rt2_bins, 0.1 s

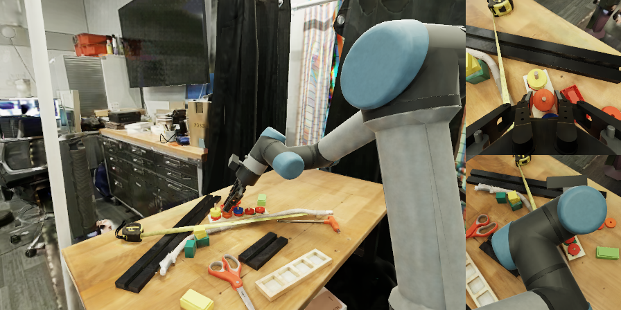R 646 -12 56, 39 38 -84, 69 -72 0, 33. Camera 80 514 437, 69 -68 -25, -70 -71 -2

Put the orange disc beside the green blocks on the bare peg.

0 128 127 130 127 129 128 117
